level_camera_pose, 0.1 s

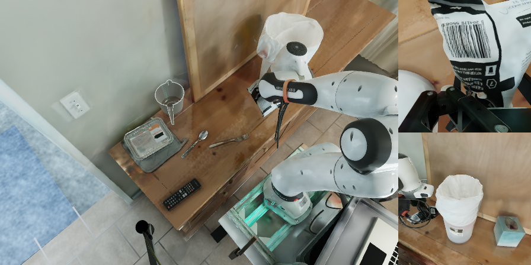R 276 964 671, -9 99 12, -92 -4 -39, 71. Camera 1073, -1 89 45, 100 2 0
R569741418491599512408496461071

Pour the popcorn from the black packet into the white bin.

R570719413476597508409481462032
